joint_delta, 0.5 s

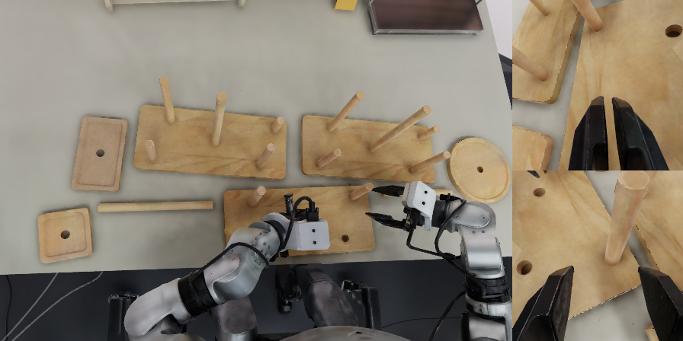R joints -16 -44 0 -12 9 32 73, 268 -140 55, 27 73 -63, 94 -34 1, 46. L joints -24 46 -37 -40 -7 45 -30, 242 -2 51, 39 -71 -58, -91 -18 -38, 4. Camera 146 204 704, 26 -15 -95, 0 -99 16

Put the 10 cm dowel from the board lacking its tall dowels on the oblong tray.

R467494516519531508476500 L474455468540512499510499
